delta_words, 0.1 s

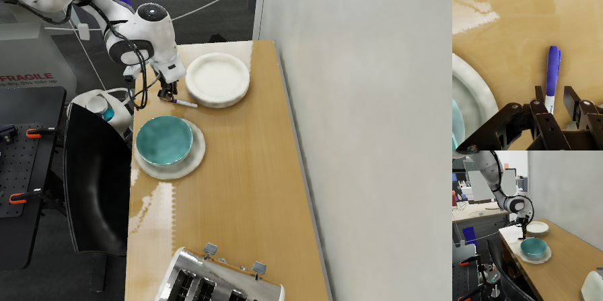R -176 890 669, 0 100 1, 25 -1 97, 30. Camera 930, 1 89 46, 100 -1 0

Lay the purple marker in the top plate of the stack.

R left 1 down 15 away 3 tipnear 1 cw 1
